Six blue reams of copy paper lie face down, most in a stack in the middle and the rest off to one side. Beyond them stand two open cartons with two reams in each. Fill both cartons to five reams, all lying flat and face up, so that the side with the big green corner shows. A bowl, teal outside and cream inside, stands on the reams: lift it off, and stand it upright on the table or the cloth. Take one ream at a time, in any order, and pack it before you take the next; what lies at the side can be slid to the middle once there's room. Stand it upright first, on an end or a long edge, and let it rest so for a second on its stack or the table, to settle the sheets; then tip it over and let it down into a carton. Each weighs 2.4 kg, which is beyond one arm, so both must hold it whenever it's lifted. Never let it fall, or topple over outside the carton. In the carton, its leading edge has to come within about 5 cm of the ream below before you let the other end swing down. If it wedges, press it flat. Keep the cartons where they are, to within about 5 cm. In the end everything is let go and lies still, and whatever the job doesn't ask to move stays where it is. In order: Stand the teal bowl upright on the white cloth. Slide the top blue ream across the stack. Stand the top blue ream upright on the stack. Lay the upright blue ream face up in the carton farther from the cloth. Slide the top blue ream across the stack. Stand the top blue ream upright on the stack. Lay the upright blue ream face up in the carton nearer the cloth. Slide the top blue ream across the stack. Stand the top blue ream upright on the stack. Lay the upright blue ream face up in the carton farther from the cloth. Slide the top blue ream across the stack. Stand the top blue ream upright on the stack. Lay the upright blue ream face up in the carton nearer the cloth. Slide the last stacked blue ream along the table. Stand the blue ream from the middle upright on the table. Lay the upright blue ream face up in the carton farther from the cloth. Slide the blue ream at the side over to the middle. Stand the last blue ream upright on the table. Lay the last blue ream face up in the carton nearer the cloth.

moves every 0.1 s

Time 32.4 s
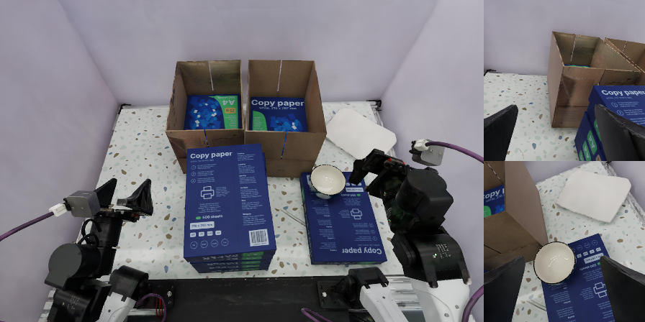C557 R579635338519526595594522475087 L432632327507480598598484490087

R500511503493499498494
R500522505486497496494
R500532507479495495490
R500536508476494495494
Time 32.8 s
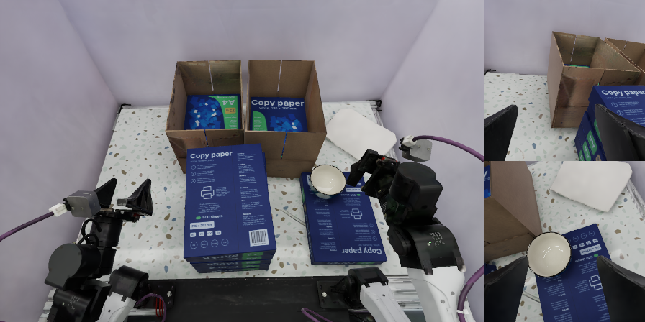C557 R579643339518539590595515474078 L432632327507480598598484490087

R500532507477493495490
R500524506479492496493
R499521506481491497489
R500520507481491497493
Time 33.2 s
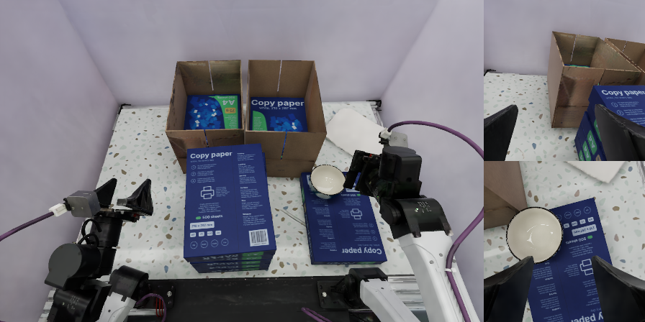C557 R579656341515561578597505477066 L432632327507480598598484490087

R499523507480491498490
R499523507480491499494
R500523508480491500489
R500521507482491501493
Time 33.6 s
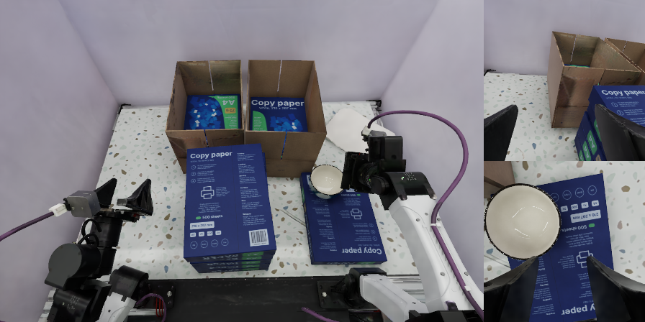C557 R578668343511579560599498484055 L432632327507480598598484490087

R500511506488493501495
R499507506491493501494
R500504505493494502494
R500503506494495502500
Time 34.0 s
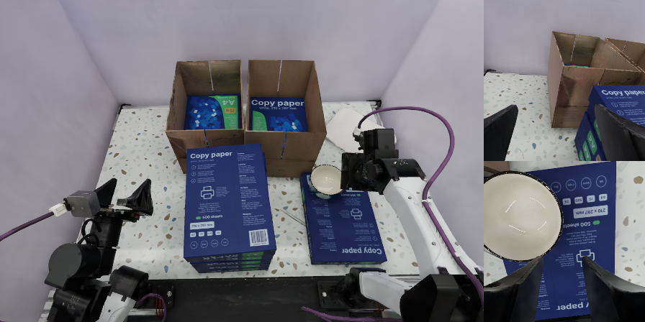C557 R578674344507586550599498490047 L432632327507480598598484490087

R501502506494496502500
R500499505496496501500
R500497506497497501500
R501497506498497501500
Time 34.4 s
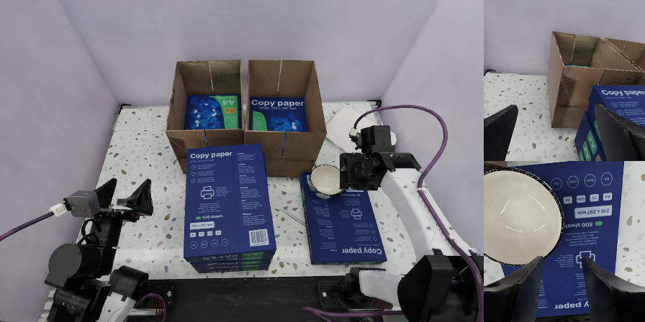C557 R578678344505590544600498493046 L432632327507480598598484490087

R501499506497497501500
R501500506497497501500
R501497505498498501500
R501493504
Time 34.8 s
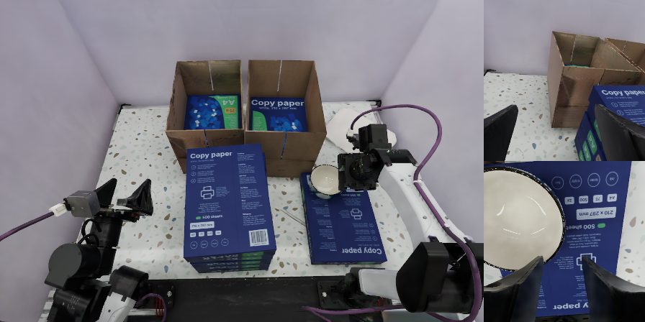C557 R578680345504592540600498495046 L432632327507480598598484490087

R502490504
R502489505
R502490504
R501490504
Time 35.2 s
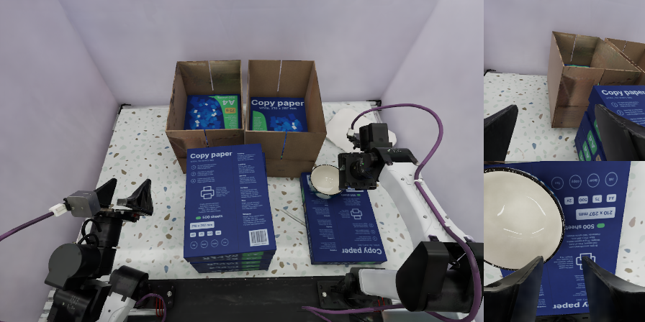C557 R578679345503592540600499495046 L432632327507480598598484490087

R501492504
R500495502
hold
hold
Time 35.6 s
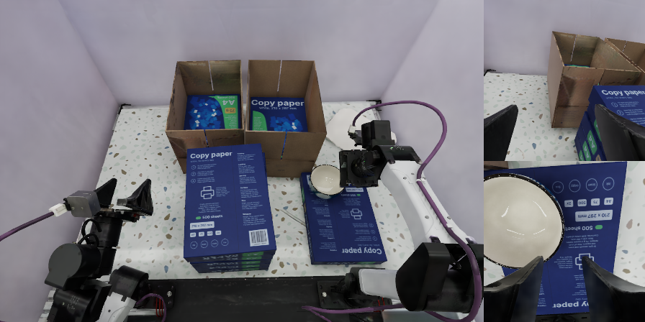C557 R578678346503591541600499495046 L432632327507480598598484490087

hold
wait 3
R501509505
R501517509
R501525513
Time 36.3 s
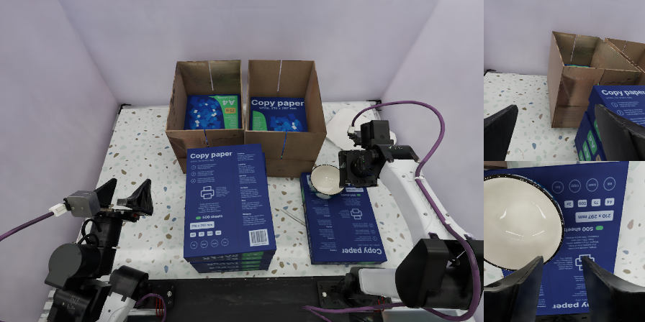C557 R578679347503592540600499495046 L432632327507480598598484490087

R501530516
R500531513
R500528512
R500519508502499500460
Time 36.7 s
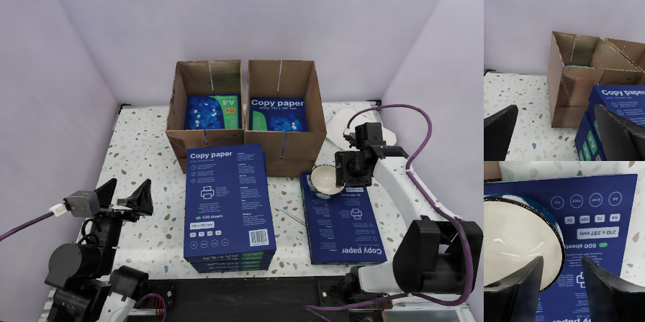C557 R579686350503592539600499495041 L432632327507480598598484490087

R499512505502499500460
R499509502502499500465
R499508499500499500493
R500509496499500500495
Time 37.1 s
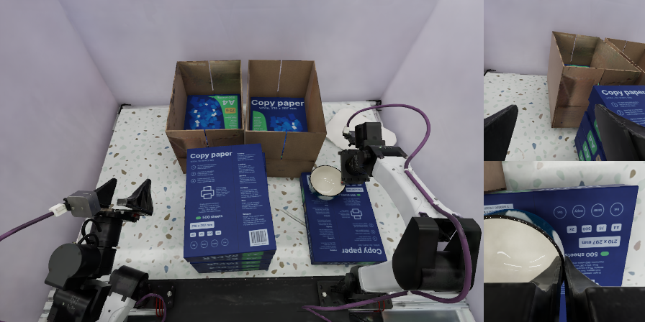C557 R578686353502591542600500496005 L432632327507480598598484490087

R500510495
R500509495
R500496495
R500482495
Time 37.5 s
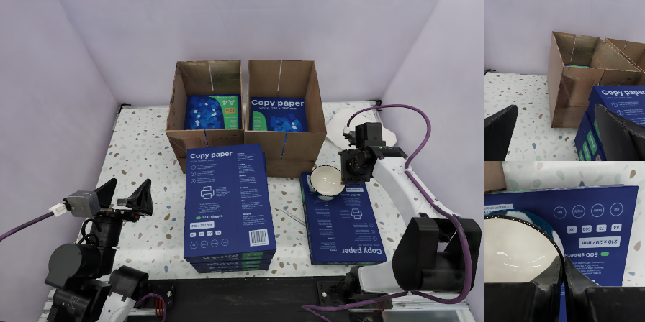C557 R578686353501591542600500496005 L432632327507480598598484490087

R514477498498504499496
R528473503498509499496
R534474508500511499496
R539480514501513499496
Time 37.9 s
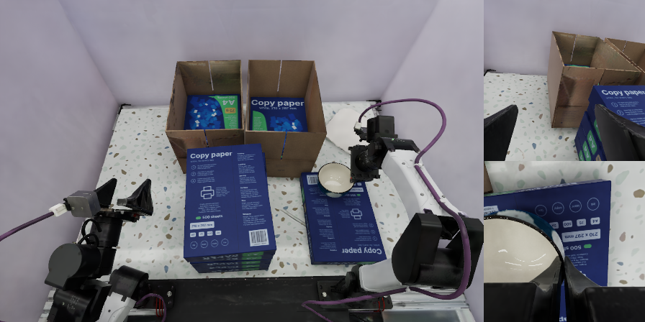C557 R586682353505592539599500488005 L432632327507480598598484490087

R539486516500512499496
R539488517500512499496
R540489524500511499496
R538488529500510500496
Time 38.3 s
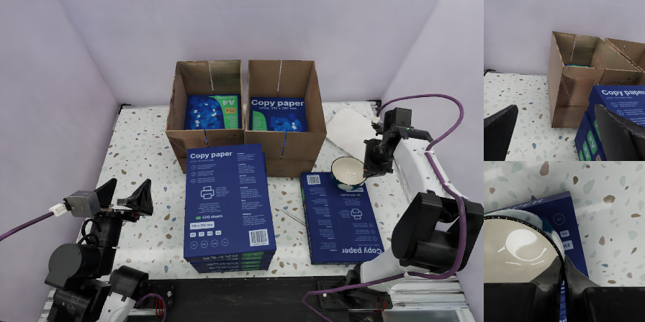C557 R597682358509593535597500476005 L432632327507480598598484490087

R535486533500508500496
R533487536500507500496
R531487535499506500496
R528487533499505500496
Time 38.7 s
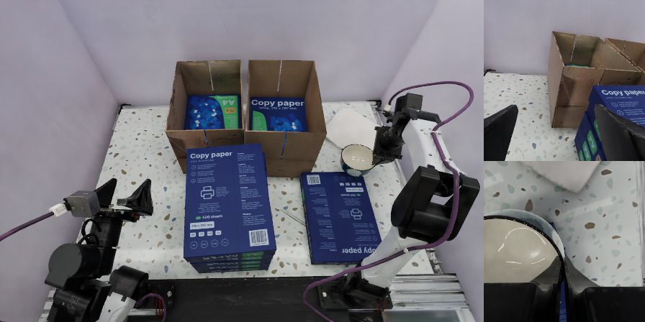C557 R607682370511594532595500469005 L432632327507480598598484490087

R528488534500505500496
R527489533501504499496
R526488532501504499496
R527491533503504498496
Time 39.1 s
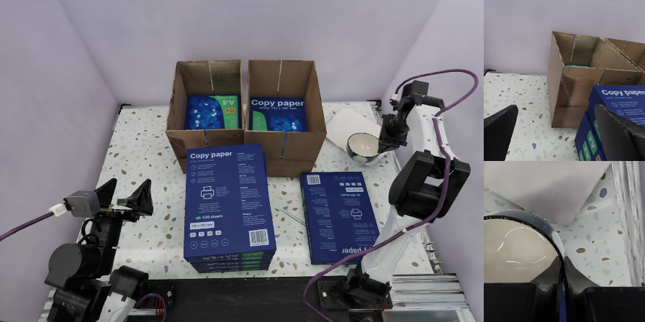C557 R615683382512594532594500466005 L432632327507480598598484490087

R527493533504504498496
R527495530504504498496
R523506525504503498496
R518513520504503498496
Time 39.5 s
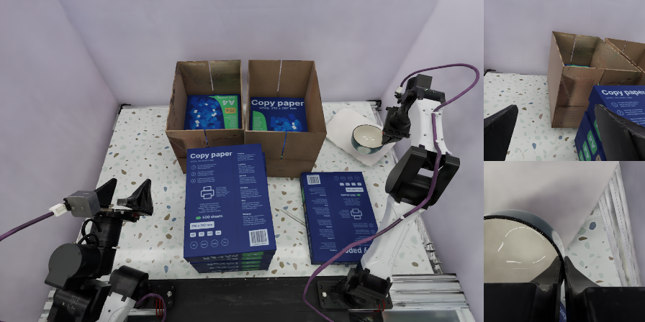C557 R622687392513593533593500464005 L432632327507480598598484490087

R512517513503502498496
R508515513505502497496
R506515511505501497496
R505513508505501497496
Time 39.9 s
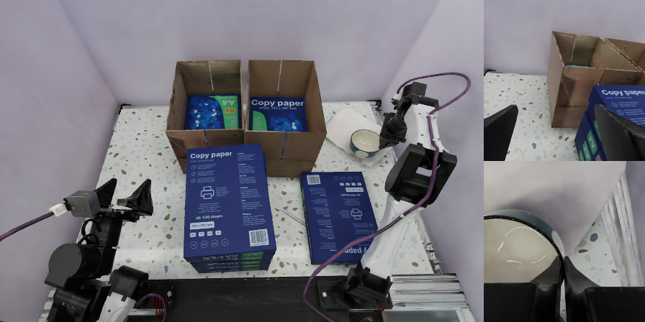C557 R623695393513594532593500463005 L432632327507480598598484490087

R505505508506501497496
R505503508505501497496
R505505507504501497496
R505507506504502497496
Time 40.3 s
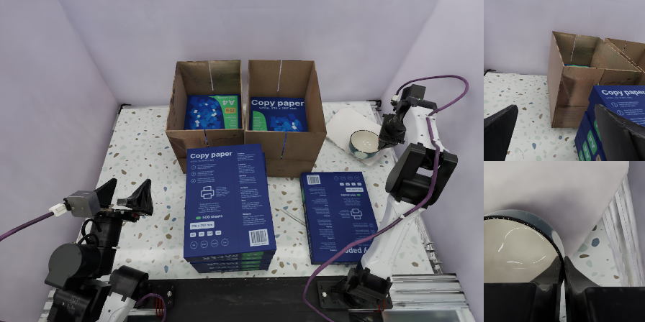C557 R624696394513593535593501464005 L432632327507480598598484490087

R505510505503502497496
R505511505503502497496
R505512505502502497496
R504512504502502498496
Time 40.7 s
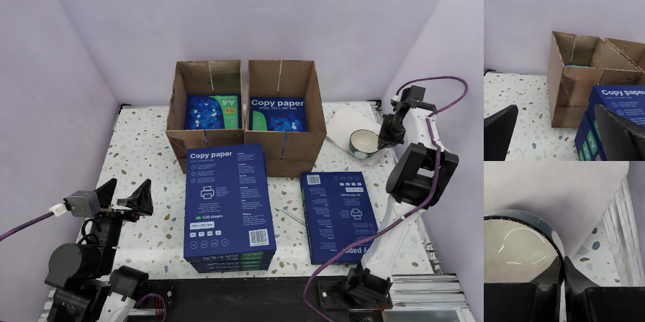C557 R624696394514592537593501464005 L432632327507480598598484490087

R504511503
R504511502
R504511501
R504511501
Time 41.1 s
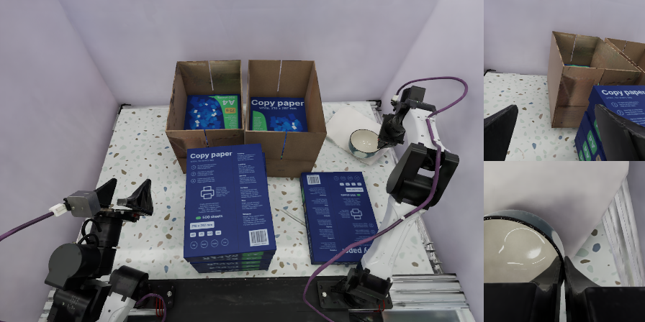C557 R624696395514591538593501464005 L432632327507480598598484490087

R504511501
R504511501
R504511501
R504511500
R503510500
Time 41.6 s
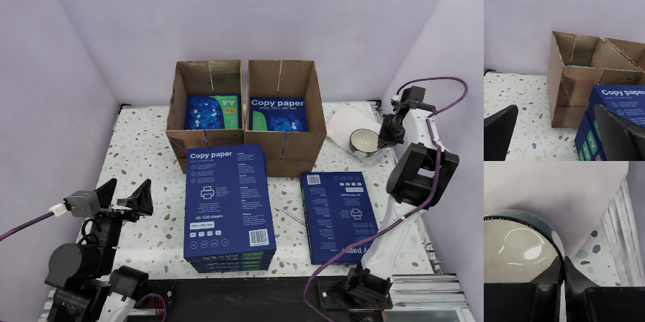C557 R624697395514591539593501464005 L432632327507480598598484490087

R503510499
R503510499
R503510499
R503510499
R503510499
R503510499
R503510499498502498531
R503510499498502498531
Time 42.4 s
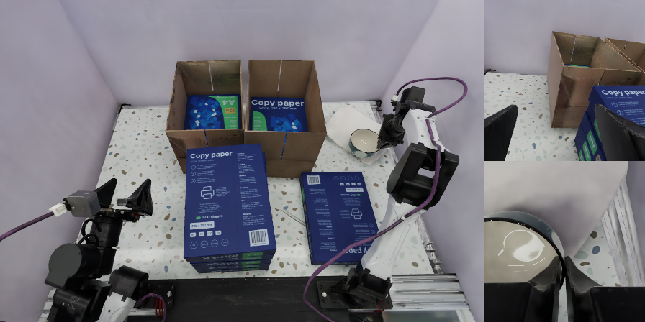C557 R624698395515591539593501463020 L432632327507480598598484490087

R503509499498502499527
R501503500
R500496501
R500492502
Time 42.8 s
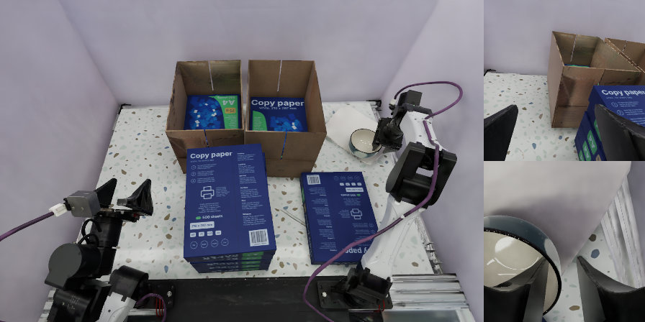C557 R625701394516592536593499463035 L432632327507480598598484490087

R499492502
R496479496
R494465491
R490448483
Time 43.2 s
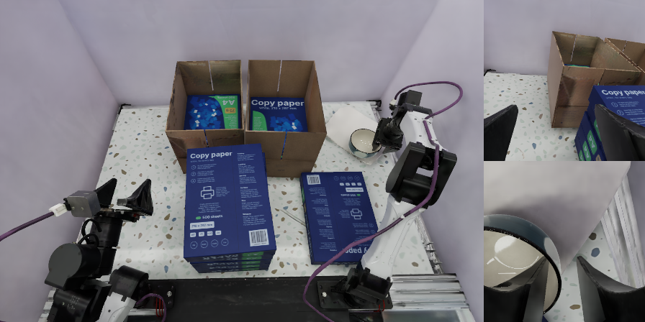C557 R625700393515592535593499462035 L432632327507480598598484490087

R488431476
R490436481503499499500
R493452486
R495473492
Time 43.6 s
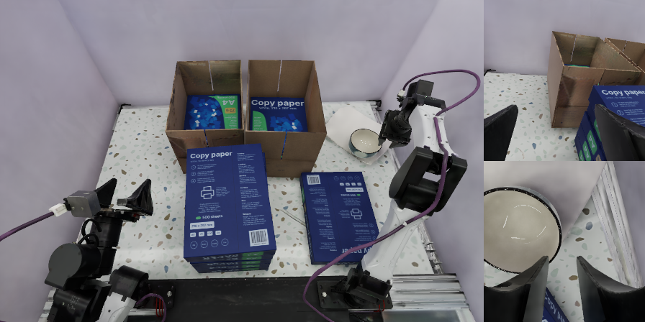C557 R623686390516591538592499462035 L432632327507480598598484490087

R496488494
R496490495
R497490496
R498490497
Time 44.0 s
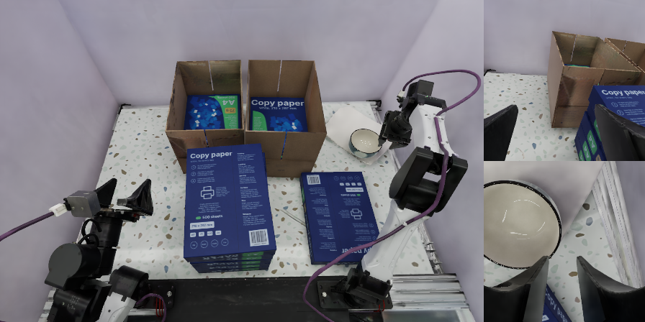C557 R622686388516592536592499462035 L432632327507480598598484490087

R498489499
R499489501
R500489503
R500491503
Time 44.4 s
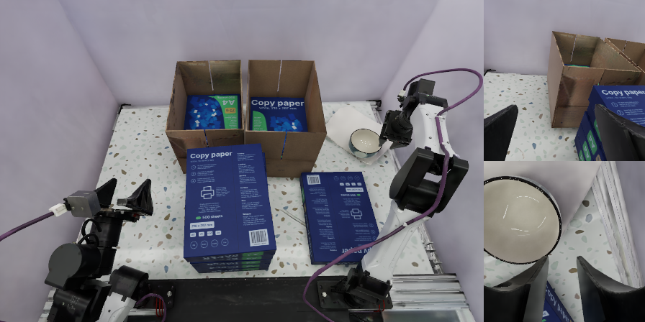C557 R622684388516592536592499462035 L432632327507480598598484490087

R500495503
hold
R500503501
R500504500
R500503500
R500504500
R500504500
R500503500
R500503500
R500503500
R500503500
R488497493498500502500 L502505503495502502500
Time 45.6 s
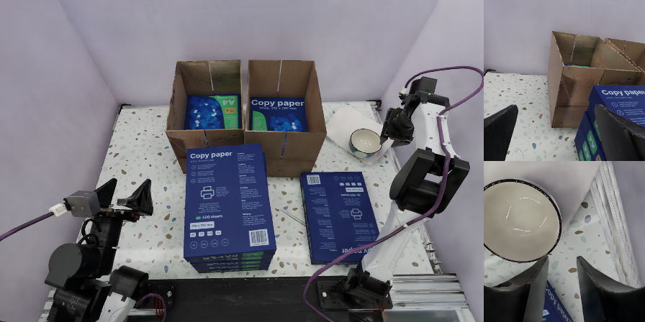C557 R622683388516591538593499462035 L432632327507481598598484489087

R476491486496500504500 L504509506489504505500
R472489483496500505500 L506511507487505506500
R463484476495499507500 L509507505486508504500
R456482473494500508500 L513502501488511502500
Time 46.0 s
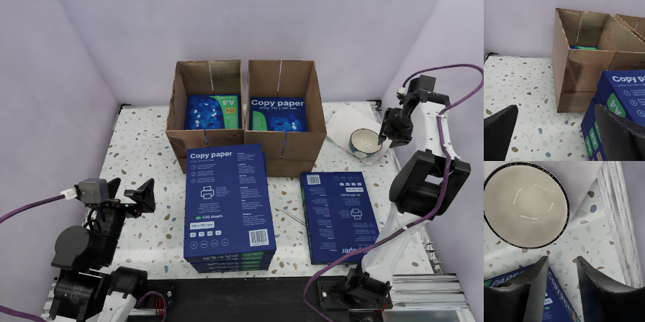C557 R617679385514592536593500464035 L432638331509496600599488491087

R453482470493500509500 L512500500488512501500
R451484469492501509494 L511500500488511499500
R451486467492501510494 L514502500487512497500
R452487466492501510495 L516502500487513496500
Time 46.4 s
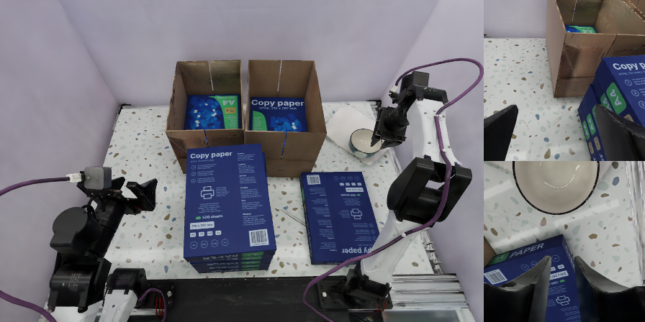C557 R606672378508594534594504466029 L433641333515512598598486486087

R453487465492501510500 L515500500487513494500
R453486466492500509500 L513498500487512493500
R453486466492500508500 L513497499488512492500
R452487466492499508500 L515496498489512491500
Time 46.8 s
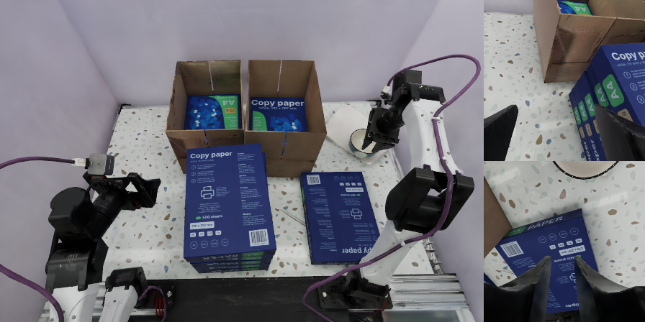C557 R594666371502595531595508469029 L434645335524526594596477482087

R452487465492499508500 L515496498490512490500
R454488465492499508500 L514495498490511490500
R455487465492499508494 L513494499490510489500
R455488465493499507494 L512493499490510489500
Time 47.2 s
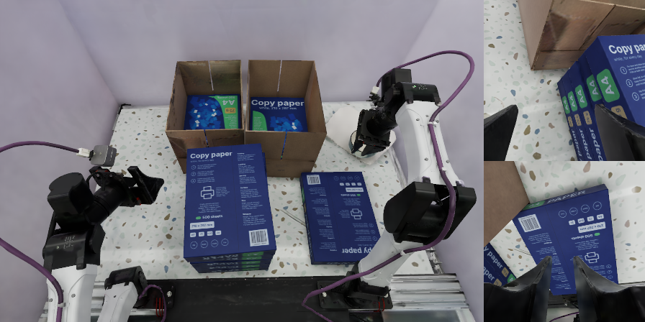C557 R582659364496596529596512473025 L436648336533536587592466479087

R455488465493499507500 L512493498491510488500
R455489464493498507500 L511492498491510487500
R456488465494497507500 L512492498492510487500
R457489466494497507500 L512490498492510486500
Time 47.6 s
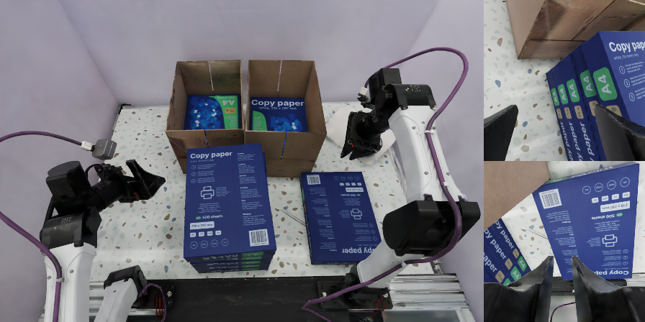C557 R570653356490595529596517479023 L437651338542543580586453479087

R457490466494496507500 L513490498493509486500
R457490467494495506500 L512489497493509485500
R457491467494495506500 L512490497493509485500
R457491467494494506493 L511487498493509485500
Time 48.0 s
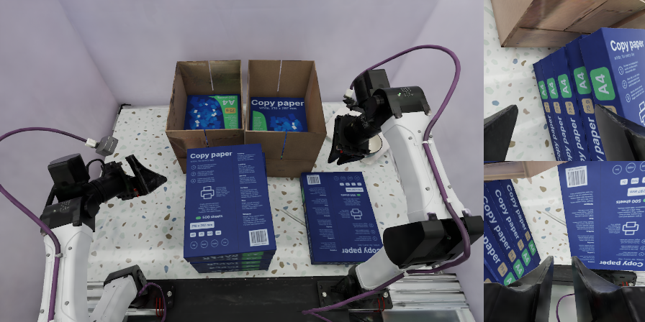C557 R558648348483594529597521488022 L438654339552546572578440481087

R457491468495494507493 L511487499493509485500
R457491469496494507495 L511487498493508484500
R456492471496493507500 L510488497493508484500
R455494472495493507500 L510487497493507483500
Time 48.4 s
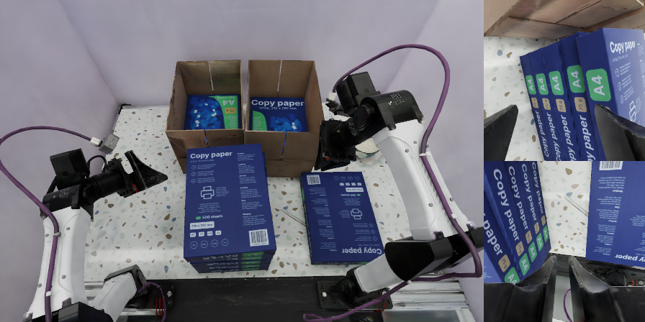C557 R545643340475593528596527499017 L440656340561546565569429485087

R455496474494493507500 L510486498493508483500
R455505481490494505495 L510486498493508482500
R455512488487495504495 L510486499493508481500
R459516494486497503500 L509485498494507482500
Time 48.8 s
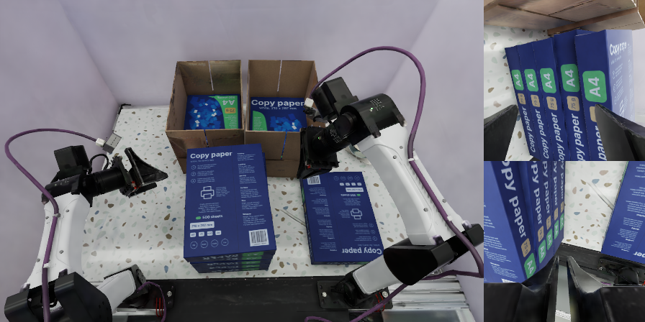C557 R532643334468592521595531508012 L441657341570542557557419490087

R466523502485499501500 L509485498494506482500
R473525504485501499500 L508483498494506483500
R478522506487502499500 L507482498495505484500
R482518505489502499500 L506482498496505485500
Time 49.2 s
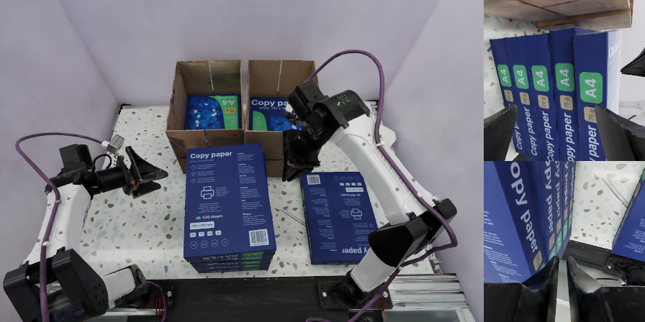C557 R525649336469594510595531506012 L442659342577538551546412496087

R484516503490503499500 L506482498496504485500
R487513501492503499500 L506482498496504486500
R487511500492502499500 L505482499496504486500
R488511500493502500500 L505482499497504486500
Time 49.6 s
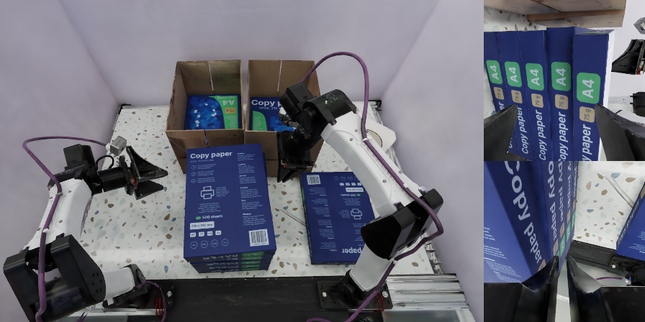C557 R522652337470595506595530505012 L443659342581534547538408501087

R489511501493502500500 L505482499497504487500
R491510499493502499500 L505483500494504483500
R493508499494502499500 L505484501491504479500
R493506499495502499500 L505484500493503481500
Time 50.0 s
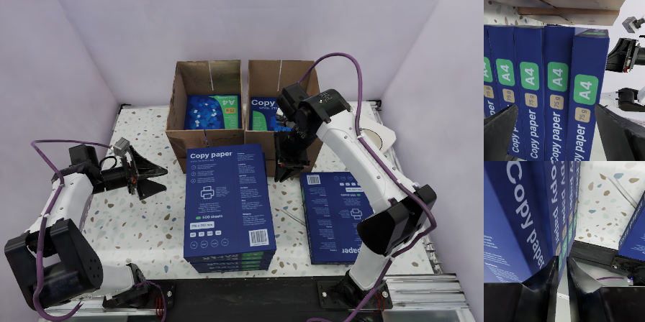C557 R521654338470595504595530504012 L443661343586528543528404507087

R494505498495502500500 L504482499496502485500
R495505497496502500500 L503478497501502490500
R495505497495501499500 L503479497502502492500
R496505497496501499500 L502481497502502493500
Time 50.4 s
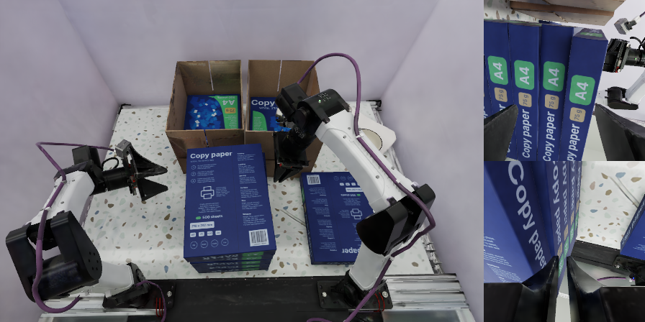C557 R520654338470595503595530503012 L444660343588525542522403511087

R497505498496501499500 L502482498502501494500
R500503497 L501484499503501495500
R501500497 L501488499502501496500
R502499498 L500491499
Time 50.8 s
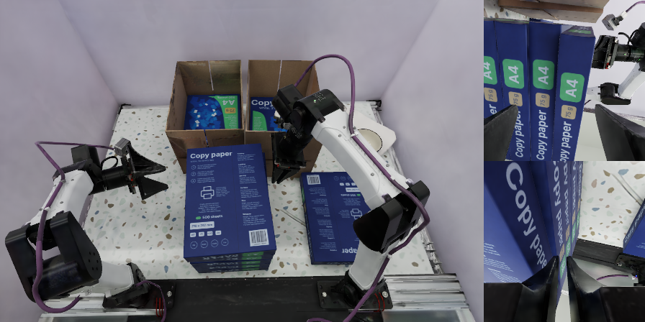C557 R519655337470596501596530501012 L444656343589520541517402509087

R501499499 L500495499
hold
hold
hold
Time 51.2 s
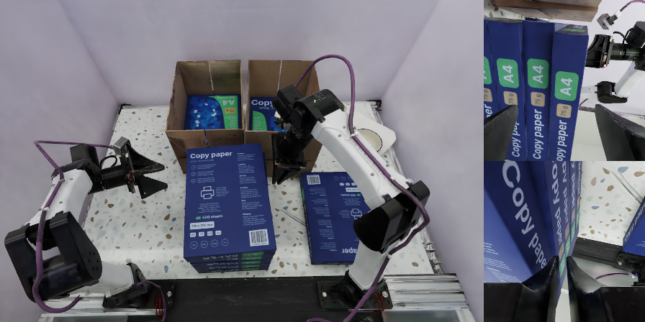C557 R520655337471596500596529501012 L444655343589518541516402509087

hold
hold
hold
hold
